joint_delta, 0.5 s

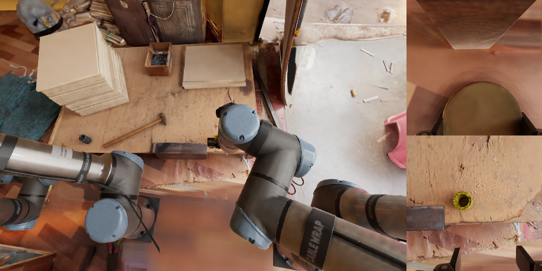R joints -20 -76 -131 -58 81 63, 290 -23 275, 17 2 -98, 11 -99 0, 65. L joints 5 -124 -132 -14 80 89, 139 751 8, 17 1 -99, 11 -99 1, 81. Camera 81 -2 886, 36 11 -92, 14 -99 -7

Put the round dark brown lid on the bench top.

R500500500500500500501 L502592500408500503459
